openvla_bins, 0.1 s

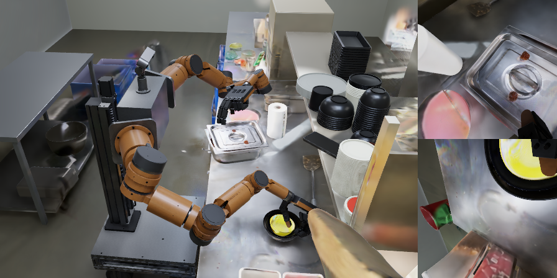R 377 399 1611, -42 89 18, -81 -46 36, 34, tips -97 -78 145, -89 -107 151, -69 -128 145, -37 -90 42, -19 -109 34. L 140 -134 2124, 7 81 58, 3 57 -82, 151, tips -94 47 167, -184 208 115, -159 232 112, -37 90 43, -19 109 34. Base. Camera 1324, 0 -83 -56

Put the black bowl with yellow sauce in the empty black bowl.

129 124 123 127 128 127 56 128 128 128 128 128 128 128 128 128 128 128 128 128 128 128 128 128 128 128 128 128 255 128 128 128 128 128 128 128 128 128 128 128 128 128 128 128 128 128 128
